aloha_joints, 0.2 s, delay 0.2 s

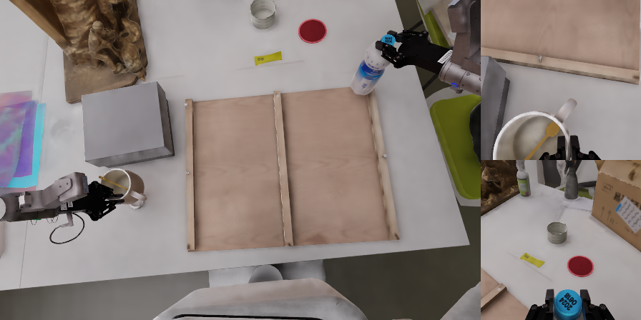R joints 11 49 7 -90 29 30 47, 550 -342 251, 75 54 -38, 58 -81 -1, 29. L joints -27 103 57 -108 -43 -8 -55, 287 324 143, 10 -62 -78, -99 -16 0, 6. Camera 157 -32 851, 26 7 -96, -10 -99 -9
[-0.464, 1.804, 0.987, -1.891, -0.758, -0.143, -0.954, 0.08, 0.191, 0.859, 0.122, -1.579, 0.514, 0.529, 0.815, 0.42]

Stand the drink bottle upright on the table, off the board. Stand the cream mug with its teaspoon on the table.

[-0.382, 1.886, 1.074, -1.617, -0.906, -0.351, -0.982, 0.00, 0.515, 0.819, -0.045, -1.225, 0.419, 0.458, 0.816, 0.22]
